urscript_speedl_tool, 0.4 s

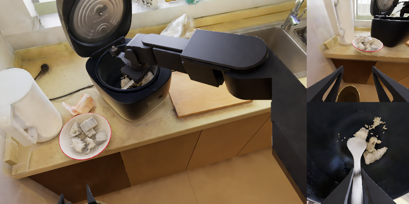R -56 614 513, -7 99 11, 53 -6 84, 16. L -227 683 138, -33 24 91, 94 0 34, 70. Camera 773, 0 83 56, 100 0 0

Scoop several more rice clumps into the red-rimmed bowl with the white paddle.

speedl(in_tool([0.022, -0.003, 0.007, 0.01, 0.11, -0.08]), a=5) # right
rq_move(255) # right
speedl(in_tool([0.000, 0.000, 0.000, 0.00, 0.00, 0.00]), a=5) # left
rq_move(75) # left
